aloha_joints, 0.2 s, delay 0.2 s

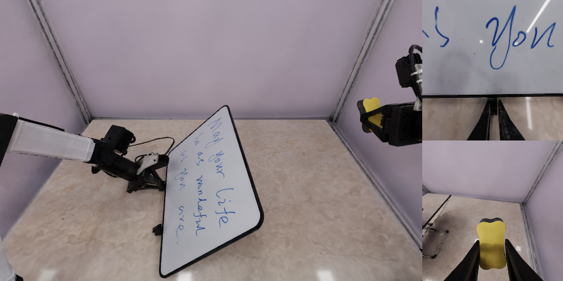R joints 18 49 65 -43 7 3, 276 -329 335, 88 17 -45, 19 -98 1, 37. L joints -18 111 61 -17 41 57, 345 170 32, 8 -71 -70, -99 -11 0, 13. Camera -86 2 583, 76 0 -65, 0 -100 -1
[-0.318, 1.934, 1.072, -0.294, 0.713, 0.990, 0.14, 0.322, 0.849, 1.137, -0.746, 0.121, 0.051, 0.39]

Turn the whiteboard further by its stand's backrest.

[-0.311, 1.936, 1.085, -0.338, 0.706, 1.017, 0.00, 0.322, 0.849, 1.137, -0.746, 0.121, 0.051, 0.00]
